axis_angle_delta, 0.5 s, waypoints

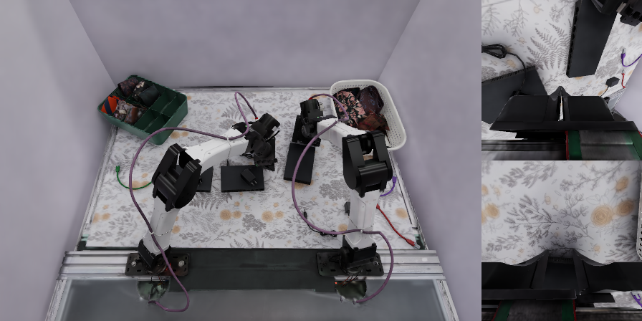R 467 -209 20, 54 -4 -84, -19 -98 -7, 52. L 319 -75 72, 23 -41 -88, -12 -91 39, 0. Camera -188 19 950, 52 2 -85, 0 -100 -2

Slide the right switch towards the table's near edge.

right position: -9.4 1.4 -1.2; rotation: 0.07 0.68 -0.73 9.1; gripper: 5.2
